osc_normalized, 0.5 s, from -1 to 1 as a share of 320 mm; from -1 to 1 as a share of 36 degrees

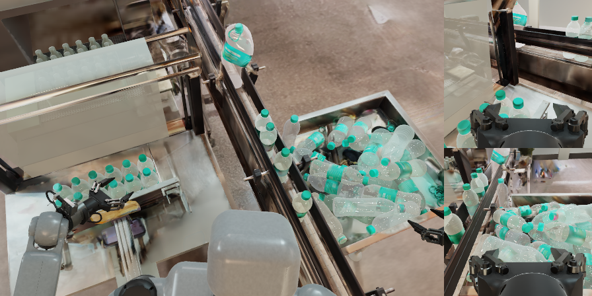R 287 -575 306, 71 39 -59, 47 -88 -3, 89. L 373 379 220, 76 -46 -46, -53 -84 -4, 89. Camera -127 5 1296, 53 3 -85, 6 -100 0

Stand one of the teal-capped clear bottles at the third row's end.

[0.000, 0.000, 0.000, 0.000, 0.000, 0.000, -1.00, 0.227, -0.463, 0.246, -0.124, -0.187, -0.415, -1.00]
